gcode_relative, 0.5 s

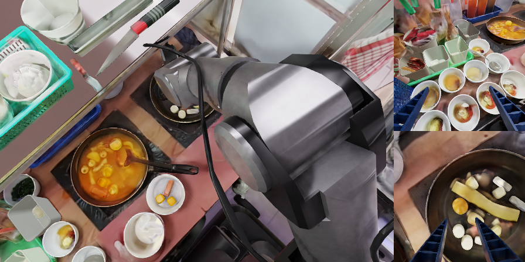R 496 -312 68, 34 -5 -94, -45 -89 -11, 46. L 244 403 179, 73 -34 -59, -42 -91 0, 101. Camera 245 -159 721, 16 -17 -97, -72 -69 0

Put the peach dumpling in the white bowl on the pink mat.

T1 G91 G1 X12.2 Y-0.9 Z-30.0 A0.4 B0.6 C-1.6 S47.0
